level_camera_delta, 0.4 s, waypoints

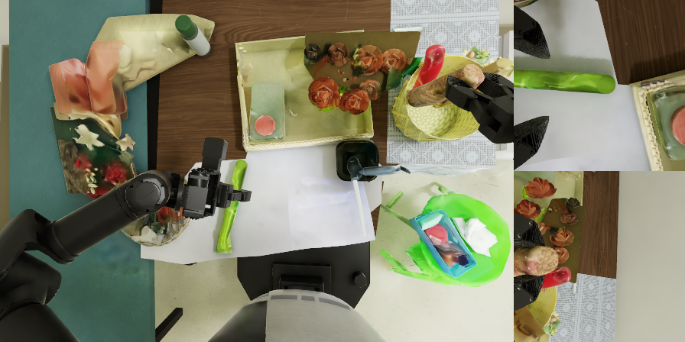R 292 597 182, -21 71 67, 98 13 17, 31. L -201 828 -42, 7 100 0, 98 -7 -18, 75. Camera 934, -15 99 2, 99 15 0

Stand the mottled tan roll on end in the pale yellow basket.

R500500500500500500493 L485513487499509509501
